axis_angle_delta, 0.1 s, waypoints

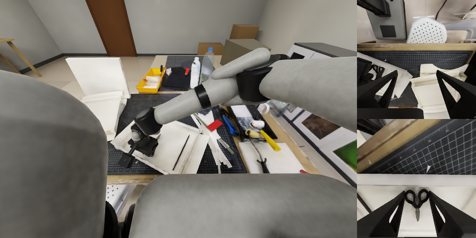R 312 203 21, 0 0 -100, 43 90 0, 53. L 226 408 155, 1 0 -100, 0 100 0, 89. Base. Camera 64 61 488, 70 0 -71, 0 -100 0

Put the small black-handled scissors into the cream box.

right position: 0.0 0.0 0.0; rotation: -0.67 0.48 0.57 0.4; gripper: 6.7
left position: 0.0 -0.1 0.0; rotation: -0.61 0.44 0.66 0.6
base: 0.0 0.0 0.0
